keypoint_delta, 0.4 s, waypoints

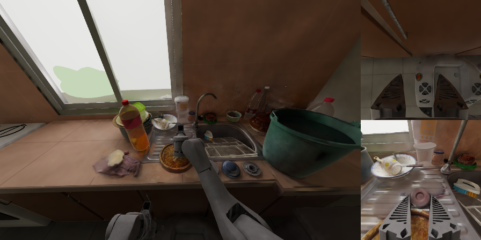R -16 542 574, -2 62 78, 100 3 1, 65. L -196 859 153, 0 98 17, 100 0 -2, 119. Base. Camera 556, -2 55 84, 100 3 0

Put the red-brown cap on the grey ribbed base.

R499491501505500501496500501 L500500500500500500500501500 B500500500
